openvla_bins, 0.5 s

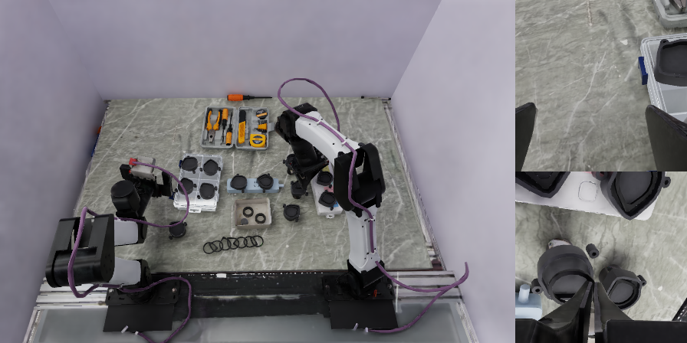R 149 40 988, 37 64 68, 32 60 -74, 3. L -323 4 1006, 12 -74 67, 99 17 0, 88. Camera 953, 1 -52 -85

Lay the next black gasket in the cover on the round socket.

128 129 129 128 128 128 0 128 128 128 128 128 128 255
